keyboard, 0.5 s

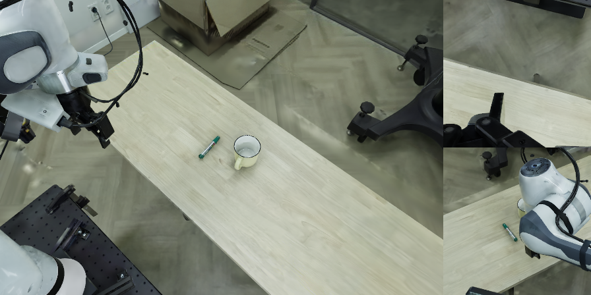R -306 621 398, 1 99 -17, -89 9 45, 88. Camera 1038, 0 86 52, 100 0 0

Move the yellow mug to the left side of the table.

> d43 f4 w50 i1 l1
